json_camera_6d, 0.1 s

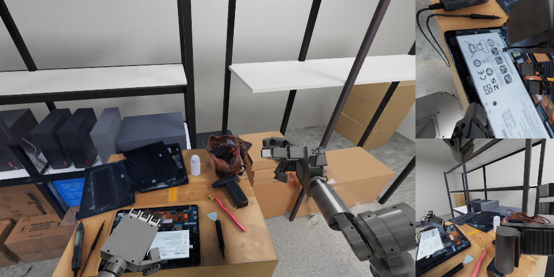R 178 50 588, -96 -18 23, -22 -10 -97, 124, tips -61 -28 152, -102 -168 146, -78 -190 142, -6 -90 64. L -178 321 583, -4 82 57, -22 -56 80, 74, tips -57 72 136, -80 166 130, -47 172 130, -11 105 33. Base. Camera 646, 0 -81 -58
{"right": {"position": [0.178, 0.050, 0.588], "rotation": [-0.196, 0.979, -0.053, -0.218, -0.096, -0.971], "gripper": 0.124, "thumb": [-0.061, -0.028, 0.152], "index": [-0.102, -0.168, 0.146], "middle": [-0.078, -0.190, 0.142], "ring": [-0.006, -0.090, 0.064]}, "left": {"position": [-0.178, 0.321, 0.583], "rotation": [-0.975, 0.095, -0.200, -0.218, -0.564, 0.797], "gripper": 0.074, "thumb": [-0.057, 0.072, 0.136], "index": [-0.080, 0.166, 0.130], "middle": [-0.047, 0.172, 0.130], "ring": [-0.011, 0.105, 0.033]}, "base": [0.000, 0.000, 0.000]}

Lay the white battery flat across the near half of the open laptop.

{"right": {"position": [0.178, 0.050, 0.588], "rotation": [-0.197, 0.979, -0.052, -0.218, -0.096, -0.971], "gripper": 0.124, "thumb": [-0.060, -0.028, 0.152], "index": [-0.102, -0.169, 0.146], "middle": [-0.079, -0.190, 0.142], "ring": [-0.006, -0.090, 0.064]}, "left": {"position": [-0.179, 0.322, 0.584], "rotation": [-0.975, 0.094, -0.199, -0.217, -0.565, 0.796], "gripper": 0.069, "thumb": [-0.057, 0.071, 0.137], "index": [-0.079, 0.166, 0.130], "middle": [-0.047, 0.172, 0.130], "ring": [-0.011, 0.105, 0.032]}, "base": [0.000, 0.000, 0.000]}
